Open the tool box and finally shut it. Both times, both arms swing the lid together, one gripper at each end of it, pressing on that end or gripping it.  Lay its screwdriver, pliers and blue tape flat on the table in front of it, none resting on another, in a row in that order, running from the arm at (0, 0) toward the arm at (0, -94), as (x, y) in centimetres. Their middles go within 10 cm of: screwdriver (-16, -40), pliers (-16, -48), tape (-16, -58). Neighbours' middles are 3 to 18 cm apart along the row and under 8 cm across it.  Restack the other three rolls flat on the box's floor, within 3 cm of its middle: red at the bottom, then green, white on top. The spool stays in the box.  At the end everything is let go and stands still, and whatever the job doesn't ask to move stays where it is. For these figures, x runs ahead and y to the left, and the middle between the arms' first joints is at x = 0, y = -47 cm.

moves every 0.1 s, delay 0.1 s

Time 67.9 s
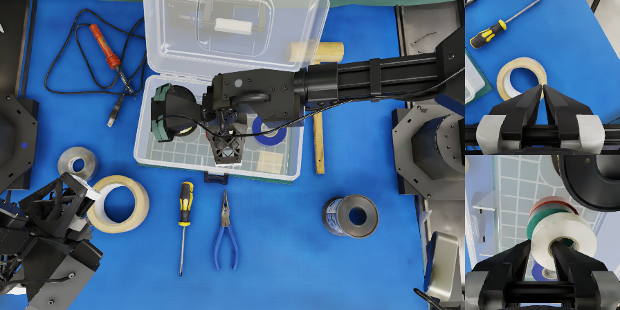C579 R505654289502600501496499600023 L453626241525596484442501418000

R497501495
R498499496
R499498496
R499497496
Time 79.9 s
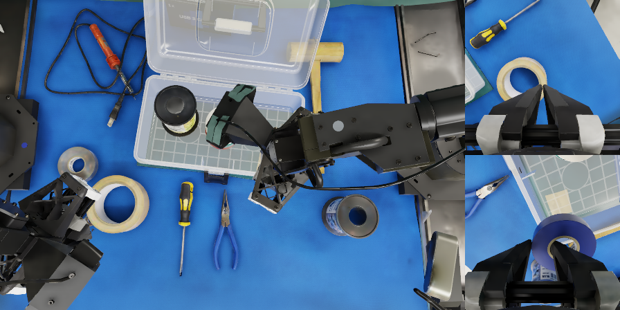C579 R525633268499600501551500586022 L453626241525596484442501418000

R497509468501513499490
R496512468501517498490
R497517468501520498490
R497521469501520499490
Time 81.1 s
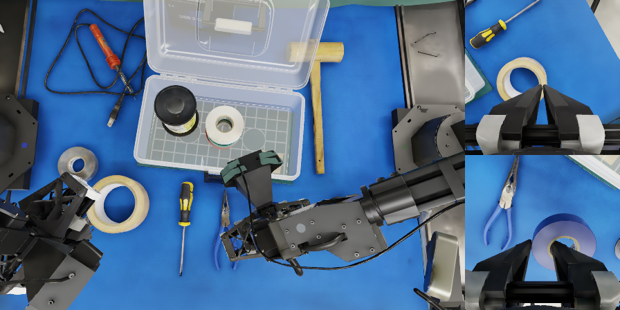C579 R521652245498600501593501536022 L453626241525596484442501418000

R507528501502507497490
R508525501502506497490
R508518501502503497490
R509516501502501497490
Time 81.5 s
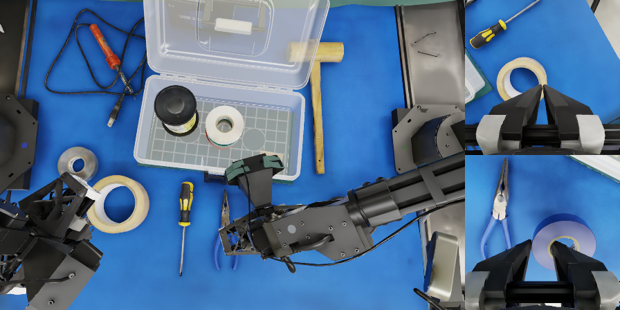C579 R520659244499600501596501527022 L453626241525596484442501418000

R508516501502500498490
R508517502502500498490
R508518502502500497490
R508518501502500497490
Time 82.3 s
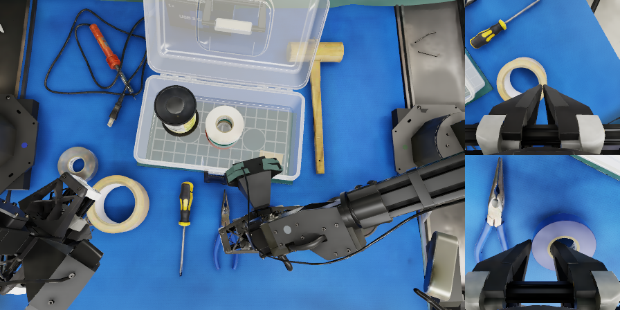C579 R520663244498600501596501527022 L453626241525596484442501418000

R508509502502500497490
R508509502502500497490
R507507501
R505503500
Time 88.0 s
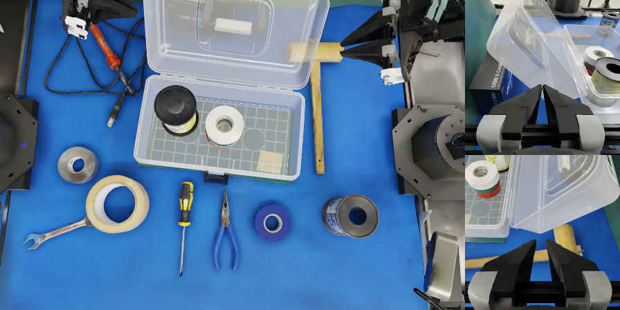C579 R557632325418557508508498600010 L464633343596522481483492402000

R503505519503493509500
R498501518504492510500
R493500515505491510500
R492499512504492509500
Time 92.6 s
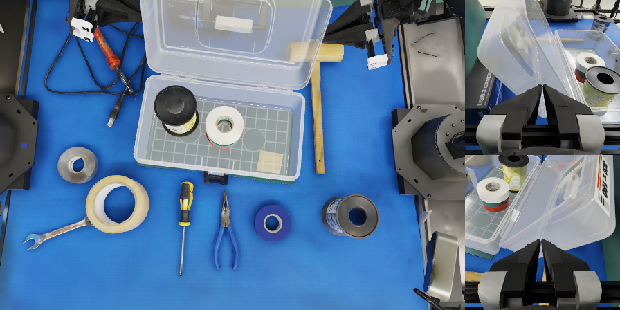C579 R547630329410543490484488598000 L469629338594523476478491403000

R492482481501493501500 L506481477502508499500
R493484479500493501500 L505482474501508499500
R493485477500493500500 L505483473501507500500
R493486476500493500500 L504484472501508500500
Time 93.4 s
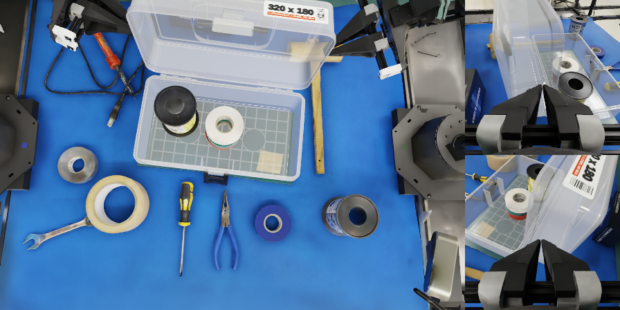C579 R546623318413545481472487595000 L467622327591525468469492405000

R495495470499494500500 L502492466501508501500
R495498471499494500500 L502495466501508501500
R495500472499495499500 L502497468501508501500
R495503473498495499500 L502500470501507500500
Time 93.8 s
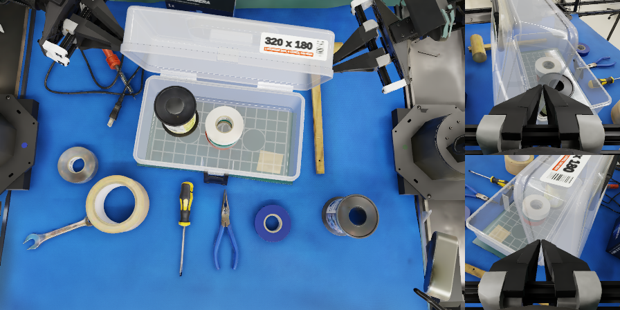C579 R545621309415545474464486592000 L466620317588527461462492408000

R495505473498495499500 L502503470500507500500
R496508474498495499500 L502505472500507501500
R496511476498496499500 L502507474500506501500
R496512478498496499500 L503509476501506501500
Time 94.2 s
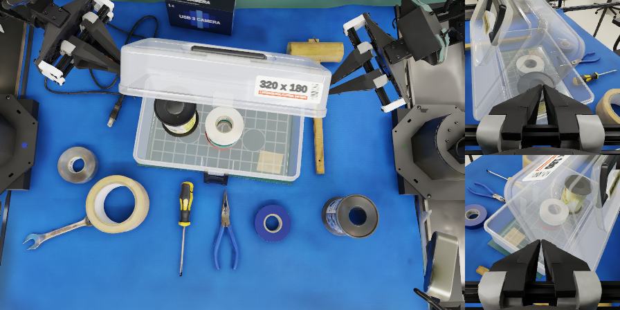C579 R544623299418547466456487589000 L465622307584529454454491412000

R495513480499496499500 L503511478501505500500
R496514482499497499500 L503511480501505500500
R496514484499497499500 L503512481500504500500
R496514487499498499500 L503513484500504501500
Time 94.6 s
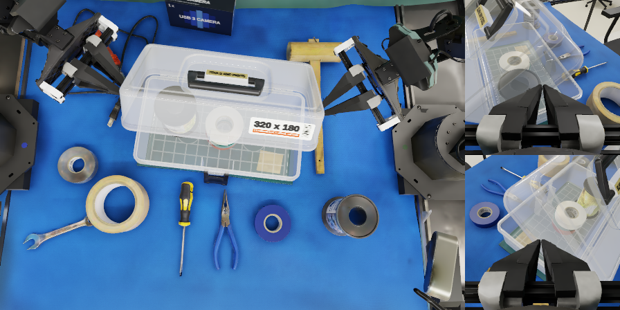C579 R543627291422548460449487585000 L464626299580531449448493415000

R496514488499498499500 L503514486499504501500
R496514490499498499500 L504514488499504500500
R496513492498498500500 L504513490500503500500
R496513493498499500500 L504513492500502500500
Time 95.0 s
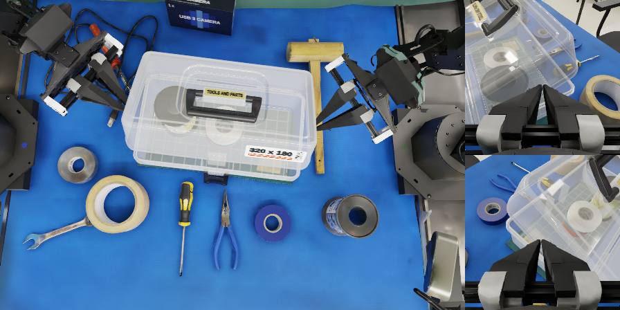C579 R542633286425549456444487582000 L463631294576533444443493418000

R497512494498500500500 L505512493500502500500
R497508497 L505508497
R497506498499501500500 L505506498
R496506499499500500500 L506506498499501500500
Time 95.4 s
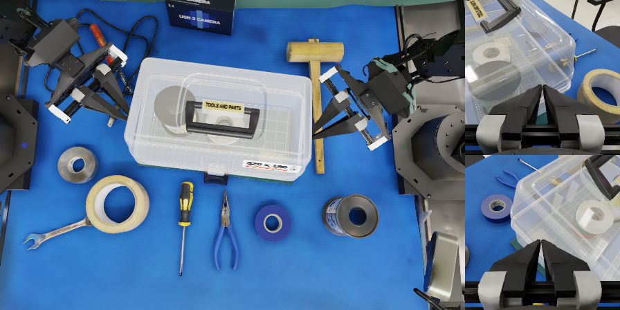C579 R542637283427549453441487580000 L463635292574534442440493420000

R497507499 L506507498
R496506499499501500500 L506506499500501500500
R496506500499501500500 L506506499
R496506499499501500500 L507506500501501499500
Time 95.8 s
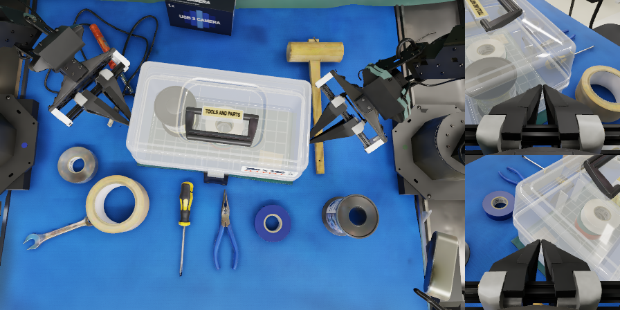C579 R542639282428550451438487578000 L463638290572534440439492421000

R496503501 L506503501
R496500501 L506501502
R496499502 L507500502
R496499503498503500500 L506500502
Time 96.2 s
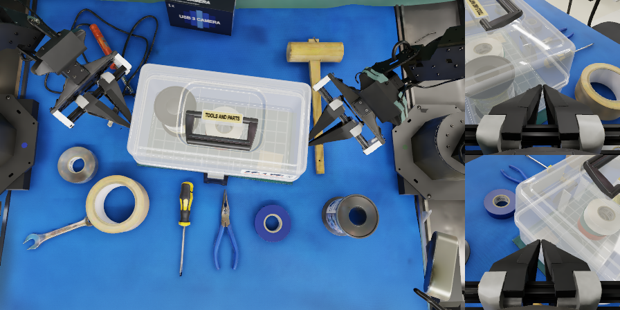C579 R542641281429550450437487577000 L463639290572534439438493422000

R496499503498503500500 L507500503
R496499503 L506501503
R496499503 L507500502
R496499504 L507500502
R500499502500501500500 L502500502
R504500500500500500500 L497501502500500500500
R517499504500500500515 L485499507500500500516
R530498507500500500515 L473498512500500500516
R533482508500501499540 L471480514500499500540
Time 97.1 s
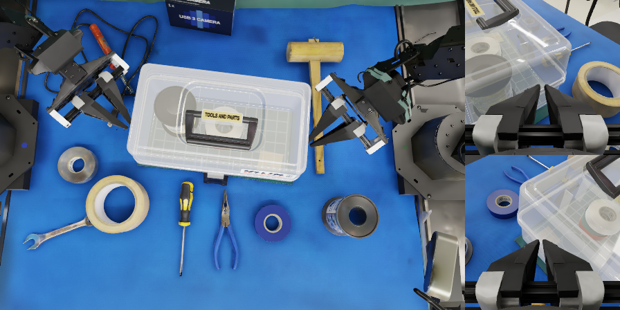C579 R544640282429549449437487576008 L460639290571534438437493423010

R530465505499501499533 L475463512500499500531
R522458501500500499540 L483455507500500500538
R515458501500499499525 L489455505501501500524
R506474502501499499512 L496472505502501499512
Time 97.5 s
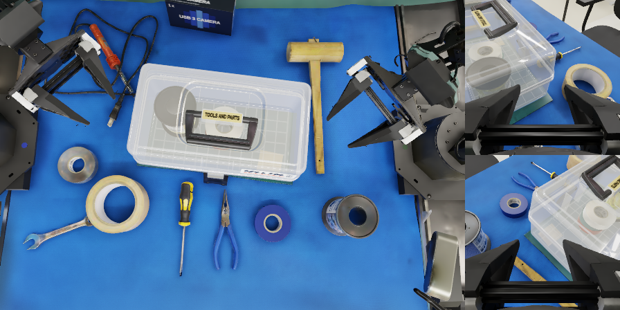C579 R553630284429549450437488577053 L453629293572533439438491422054

R503490502 L499487505
R501498502 L501497506
R500500503 L501498506
R499500503 L501498506
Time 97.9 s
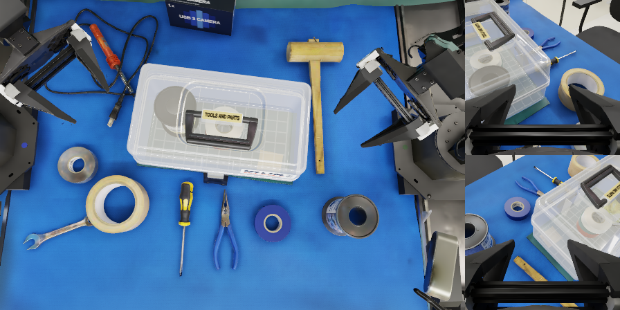C579 R555623284430550449436487576065 L451622293570534438436493424066

R499500503 L501498506
R499500503 L501499505
R499500502 L501499503
R500501502
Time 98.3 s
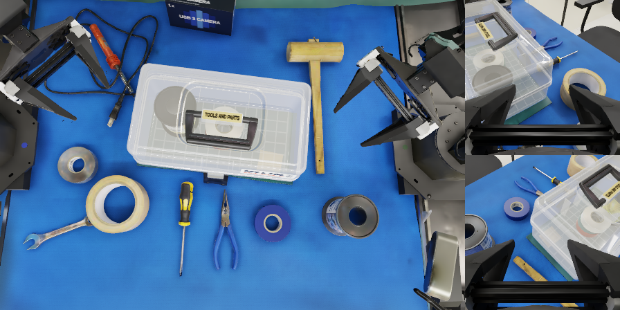C579 R554623284430550449436488576065 L451622294571534439437493423066

hold
hold
hold
hold
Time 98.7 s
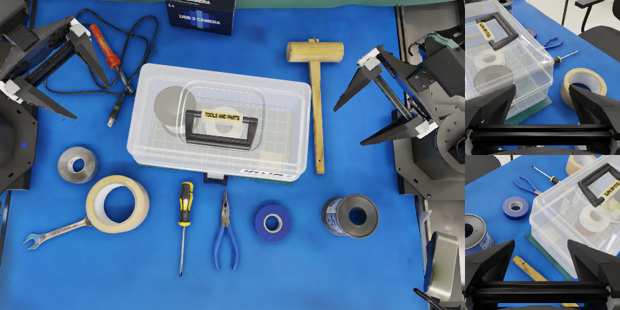C579 R554623284429550450437488577065 L451622294571534439437493423066

hold
hold
hold
hold
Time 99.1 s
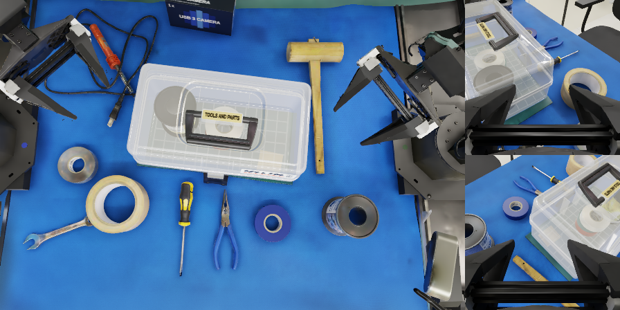C579 R554623284429550450437488577065 L451622294571534439437493423066

hold
hold
hold
hold
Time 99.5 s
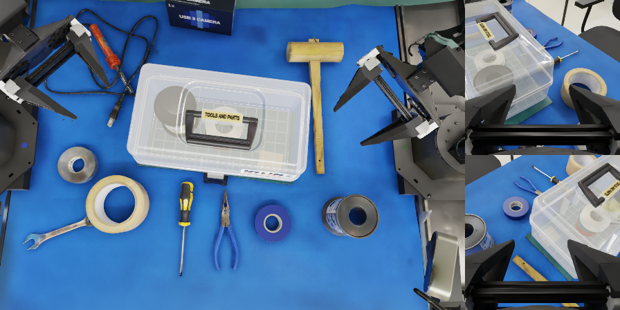C579 R554623284429550450437488577065 L451622294571534439437493423066

hold
hold
hold
hold
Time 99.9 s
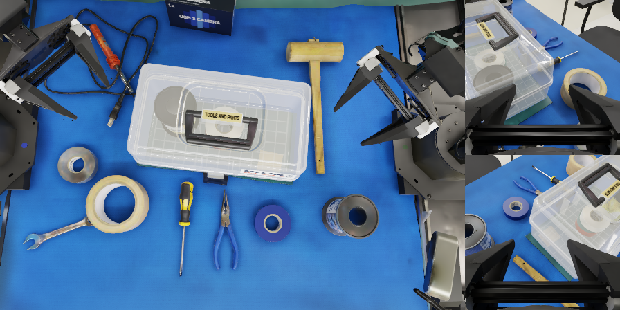C579 R554623284429550450437488577065 L451622294571534439437493423066

done
